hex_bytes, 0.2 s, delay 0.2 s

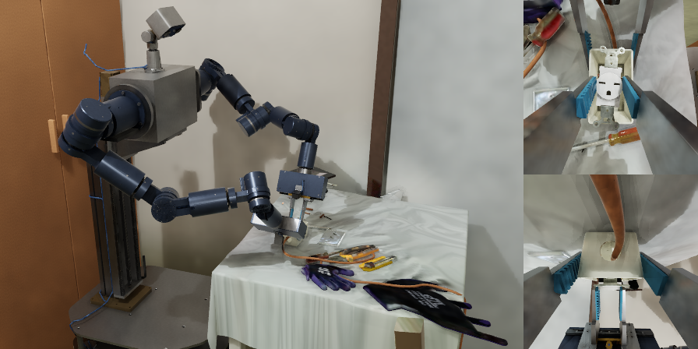R 94 839 1704, 33 65 69, -90 0 43, 61. L 114 800 1742, -19 89 -41, -91 0 42, 31. Camera 871, 0 34 94, 100 0 0

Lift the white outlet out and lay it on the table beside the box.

8008008008008008006DB7EA80B7A781E7867C9C69
